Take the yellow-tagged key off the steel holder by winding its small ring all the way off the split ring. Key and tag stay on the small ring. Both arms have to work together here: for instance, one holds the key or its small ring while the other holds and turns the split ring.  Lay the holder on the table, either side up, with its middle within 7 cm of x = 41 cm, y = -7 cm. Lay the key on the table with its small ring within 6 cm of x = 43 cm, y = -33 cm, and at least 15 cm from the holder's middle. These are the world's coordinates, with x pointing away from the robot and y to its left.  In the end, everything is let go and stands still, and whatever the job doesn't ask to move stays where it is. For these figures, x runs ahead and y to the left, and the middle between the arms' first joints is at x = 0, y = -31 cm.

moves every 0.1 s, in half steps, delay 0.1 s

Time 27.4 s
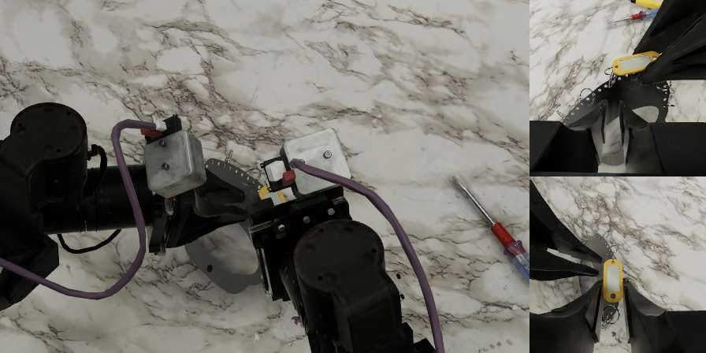C568 R499658309469542586594500534021 L494666313597521514515496401012

L525496507507512495500
L525498507505508496500
L523498508504506498500
L518496508
L514496503
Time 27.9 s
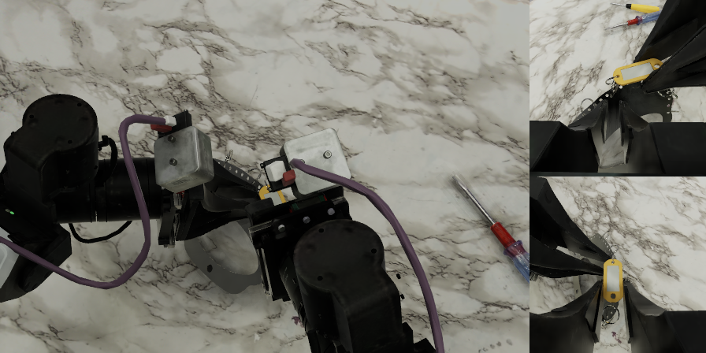C568 R499658309469542586594500534021 L496666314597519513513497401012

L513500501
L513500499
L513500499
L511502500
L506502500
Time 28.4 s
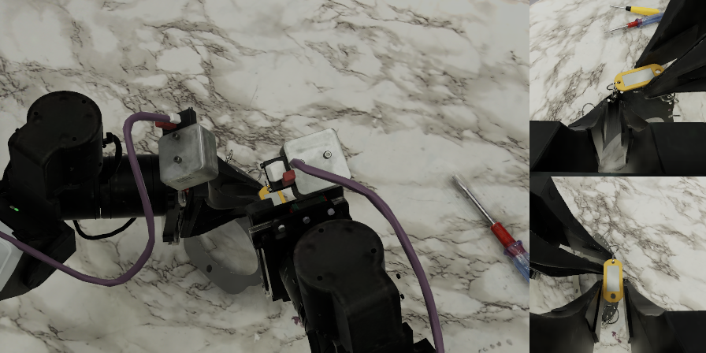C568 R499659309469542585594500534021 L498666314598519511512497401012

hold
hold
hold
hold
L500502500500500500488
